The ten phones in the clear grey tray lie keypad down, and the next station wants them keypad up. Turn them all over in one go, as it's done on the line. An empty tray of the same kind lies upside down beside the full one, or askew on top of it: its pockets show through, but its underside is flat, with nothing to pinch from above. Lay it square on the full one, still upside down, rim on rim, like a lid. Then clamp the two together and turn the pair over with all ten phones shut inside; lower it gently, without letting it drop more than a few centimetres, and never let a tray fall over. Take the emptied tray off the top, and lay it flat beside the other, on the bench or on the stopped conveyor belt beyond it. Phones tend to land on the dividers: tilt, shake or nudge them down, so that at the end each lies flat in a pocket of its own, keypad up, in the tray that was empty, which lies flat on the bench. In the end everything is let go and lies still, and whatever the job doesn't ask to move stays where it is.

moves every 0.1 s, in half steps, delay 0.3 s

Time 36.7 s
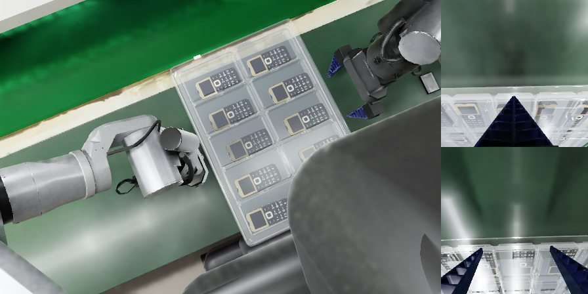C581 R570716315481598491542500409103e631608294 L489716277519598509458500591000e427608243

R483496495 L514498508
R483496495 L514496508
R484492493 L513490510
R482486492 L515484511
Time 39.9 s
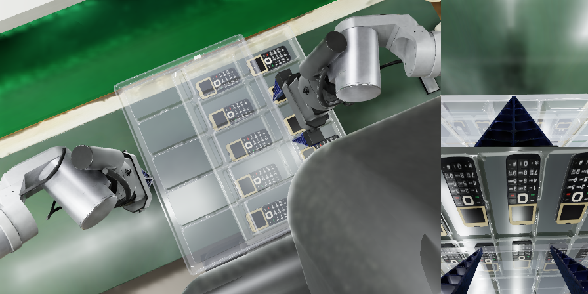C581 R535710299483598492542500409103e613622300 L459709263517598508458500591000e414596218

R421490465 L454496480
R421490465 L454498480
R420490464e434534490 L452498479e498494464
R420490464e434534486 L452498479e500496465
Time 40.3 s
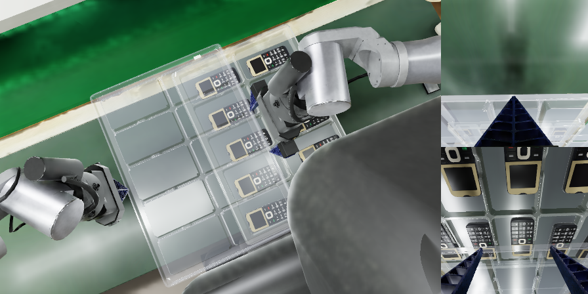C581 R521710292483598492542500409103e601629301 L446709257517598508458500591000e413592209

R421492465 L452498479
R420492464 L452498481
R421490467 L454498482
R422500468 L455508482
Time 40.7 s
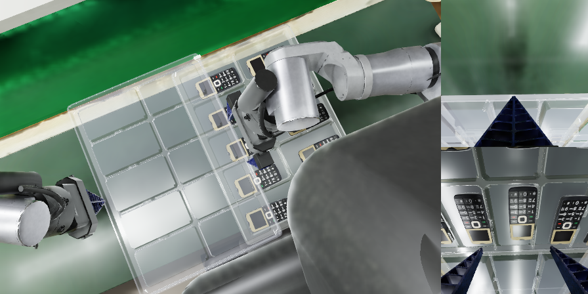C581 R509710286483598492542500409103e589634300 L433709251518598508458500591000e412589202

R423510466 L454518480
R428510466 L458522481
R442516474e452514474 L473526488
R452518479e464512477 L485528495
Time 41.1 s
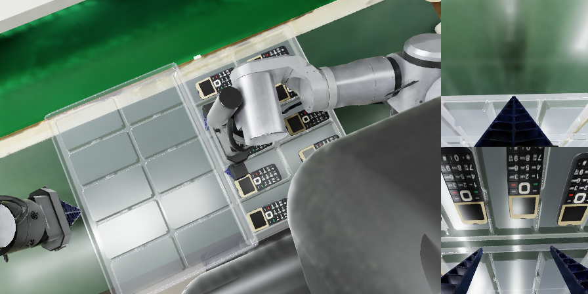C581 R496711281483598492542500409103e576637297 L420710245517598508458500591000e412589199

R462518481 L493526497
R465512485 L496520498
R469508486 L502516501
R476500489 L509510504
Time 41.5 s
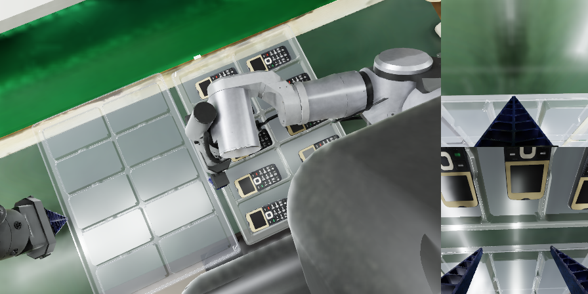C581 R488716277483598492542500409103e568640293 L412715242517598508458500591000e412592199

R482500492 L513510506
R481502494 L513512506
R480504491e487490505 L514514504
R481504489e486490507 L514514504
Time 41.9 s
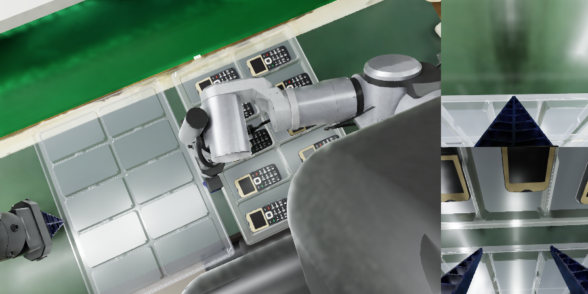C581 R485719276483598492542500409103e565640291 L409718240517598508458500591000e413596199

R483498495 L515510507
R485498493 L516508509
R484498493 L516508509
R485496493 L518506508
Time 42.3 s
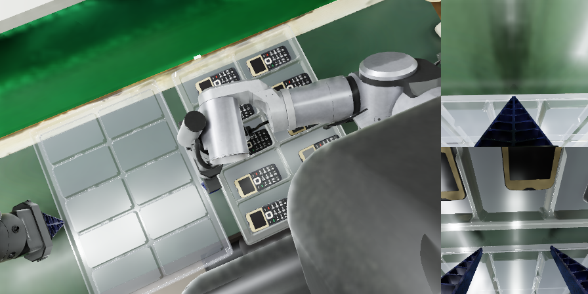C581 R484722275483598492542500409103e563640292 L408720240517598508458500591000e413598200

R486494492 L518502508
R486492492 L518500508
R486492492 L518500508
R486492492 L518500508
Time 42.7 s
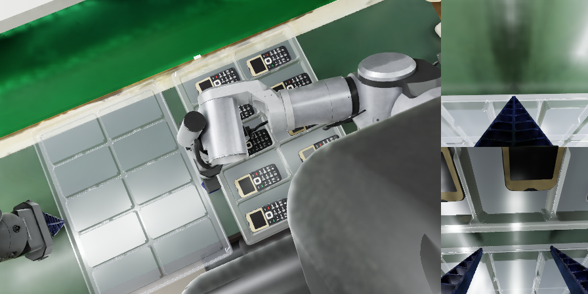C581 R483723275483598492542500409103e563640291 L408722240517598508458500591000e413599200

R486492492 L518500508
R486492492 L518500508
R486492492 L518500508
R492492494 L513500506
R496494498 L507502503
R505492502 L496500498
R516492507 L487498494
R519476506 L483478495
R517460505 L490462498
R534450513497500507500 L497452503
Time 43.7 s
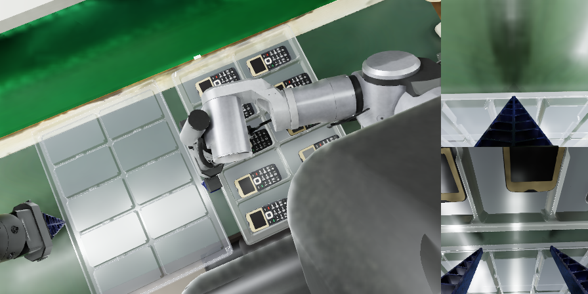C581 R484722276481598492542500409103e565639293 L407722239519598508458500591000e413599200

R558450528495500511500 L502454505
R568468528496500509500 L502468505501500498506
R562480523497500507500 L502482505501500498506
R565486522496500505500 L503488503501500498506
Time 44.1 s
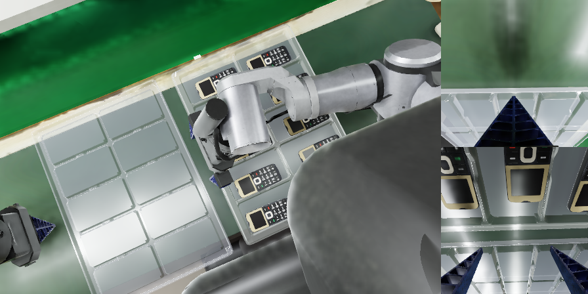C581 R491714279479597490542500409103e574637296 L405714238518598508458500591000e413595198

R541490516 L503492503501500498505
R539492515498500504500 L503494503501500498512
R553490519 L502494505501500498512
R568492530498500504500 L500494504500502500507
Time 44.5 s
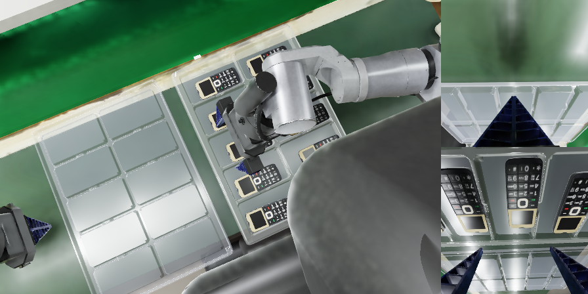C581 R504710284475596488542500409103e591634300 L405711238519598508458500591002e413592197

R539492515e550494487 L500494504
R543494517e547494484 L501494503501500498510
R553490519498500504500 L502496501501500498510
R568492530498502504500 L499496502500500500506
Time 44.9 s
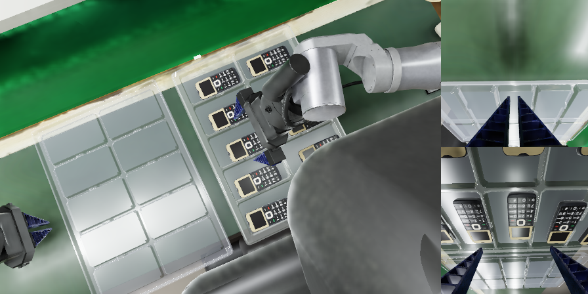C581 R515709289472595487543500410103e603630300 L405710238519598508458501591013e413591196

R543494517 L501496503
R543494517499502502500 L501496503501500498510
R552488521498500504500 L501494503501500498510
R568492530499500502500 L499494502500500500506
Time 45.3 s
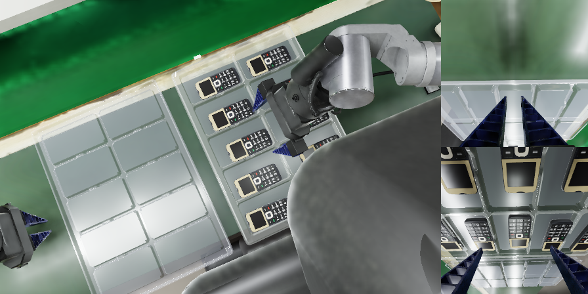C581 R526708293470594486543500409103e614626297 L405709238520598509458501591023e413591196

R540492518 L501496503
R542494519499502502500 L503496503501500498510
R554488522498502504500e540472478 L503494503501500498510
R569490531499502502500e544466474 L499494502500500500506
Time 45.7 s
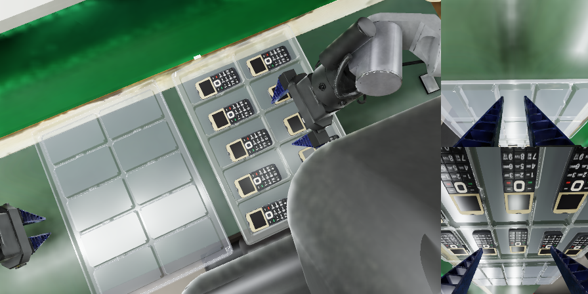C581 R536706297469594485543500410103e623619295 L404709238520598509458501591032e413590196

R542492519 L501496503
R543492521499502502500 L503494503501502498510
R554486522 L501492503501502498510
R570486534499502502500 L498492504502500501506
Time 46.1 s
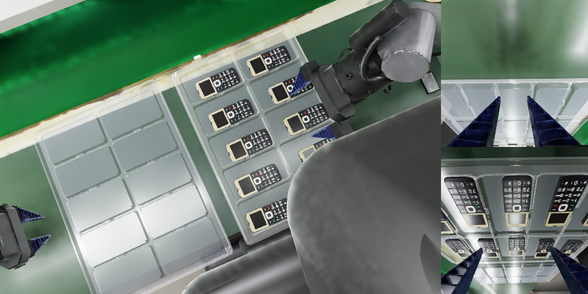C581 R547704302467593484543500410103e630614292 L404708238520598509458501591042e413590196

R541490521 L501494503
R543490521499502502500 L503494503501500498510
R552480521 L501492503501500498510
R569480533499504502500 L499490502500500500506
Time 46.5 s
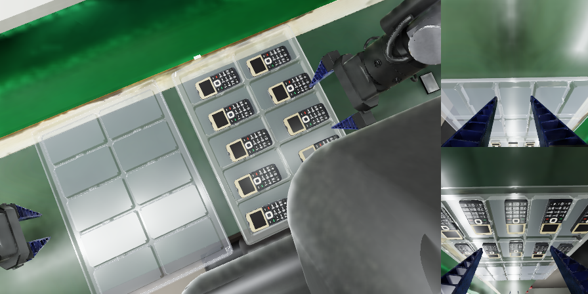C581 R557702306465592483543500410103e635607289 L404707238520598509458500591052e413589196

R542488519 L501492503
R545486518 L503490503501500498512
R550474520497500503500 L501488503501500498511
R563470530498500504500 L501486503501500498506
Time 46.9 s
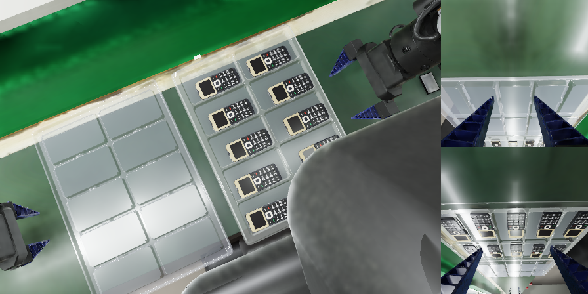C581 R567698311462591483542501409103e639601286 L404706238520597509458500591061e413588195

R542482519 L503490503
R539476515499502502500 L502486505500502500513
R544460515 L502480505500502500513
R556454527497502501500 L502476505503500499508
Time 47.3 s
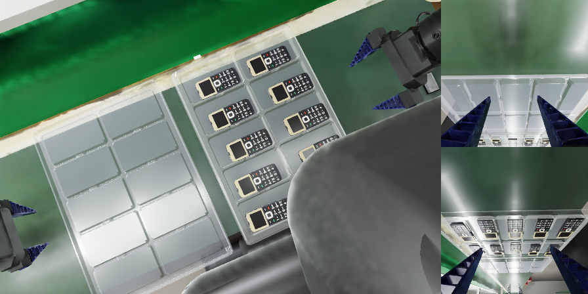C581 R577694315460590482543501410103e640596285 L404704238521597509458501591072e413587194

R535472515e505494494 L503484503
R525468513498502504500e505488494 L503482503501500498514
R519458506 L504478502499502497514
R523456512499500502500 L500476504500500500508
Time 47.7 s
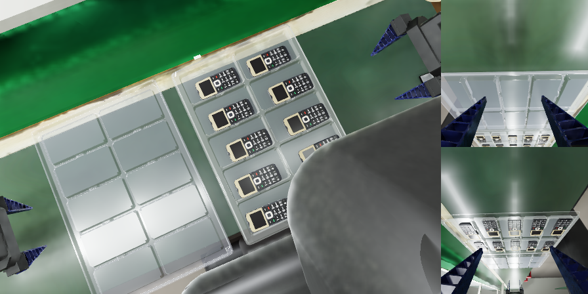C581 R585687318459589481543500410103e641591284 L403700238521597510458500591084e413585194

R517466505 L502480505
R515472507 L503484503
R509484504 L503490503
R505474502498500504500 L503486503501502498506
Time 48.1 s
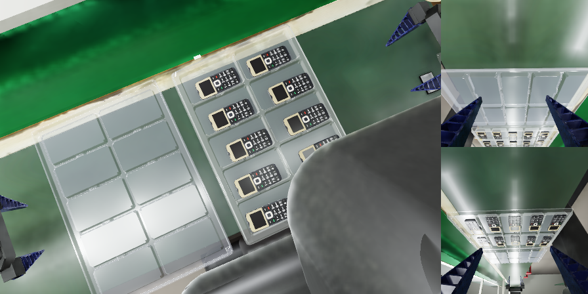C581 R590679320456588480542500409103e642587283 L403696238521597509458501591098e414583193

R506456501 L502478505501502498506
R507470503 L502482505
R502492501 L504492506
L503498503
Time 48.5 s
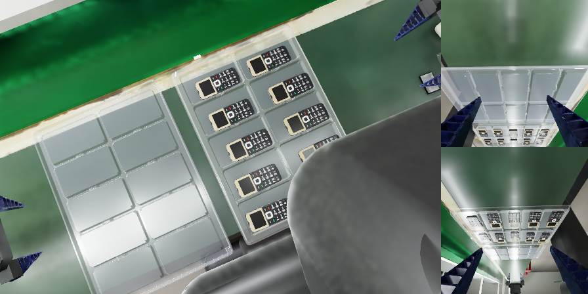C581 R592673321455587479542500409103e642583283 L403694237522597509458501591101e414581192

L503498503
L503498503
L503498503
hold
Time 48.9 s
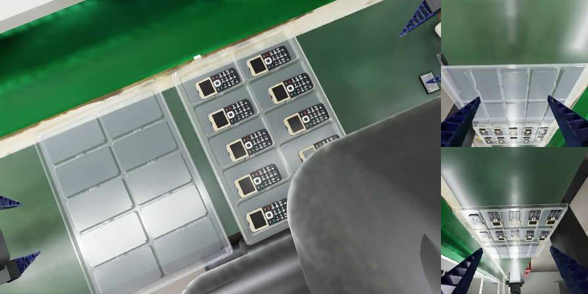C581 R593671321455587479542500409103e642581282 L403692238522597510458500591103e414580191

hold
hold
hold
hold
hold
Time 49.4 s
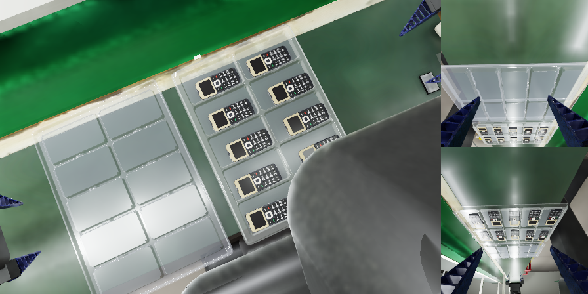C581 R593671321455587479542500409103e642581282 L404692238522597510458500591103e414580191

hold
hold
hold
hold
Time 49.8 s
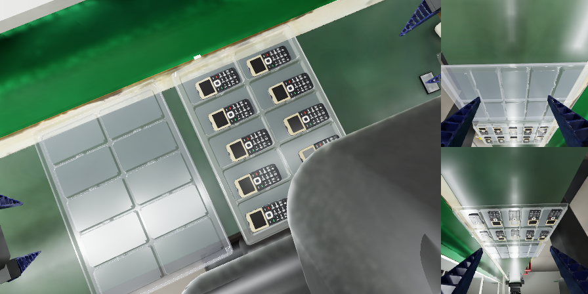C581 R592671321455587479542500409103e642581282 L404692238522597510458500591103e414580191

hold
hold
hold
hold
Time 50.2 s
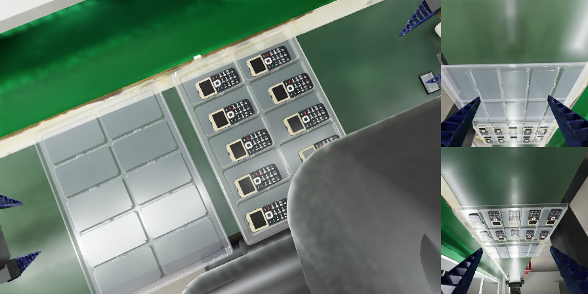C581 R592671321455587479542500409103e642581282 L404692238522597510458500591103e414580191

done
